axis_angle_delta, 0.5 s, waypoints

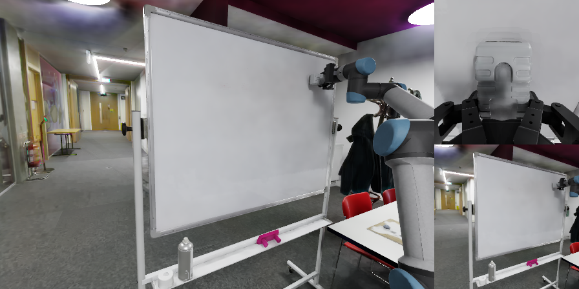R 729 -299 867, 95 -32 -4, 4 -1 100, 52. Camera -25 797 639, 87 -48 -14, -48 -88 3

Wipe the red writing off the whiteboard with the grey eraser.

position: -5.0 -0.3 -0.1; rotation: -0.94 -0.32 0.16 0.2; gripper: 1.2
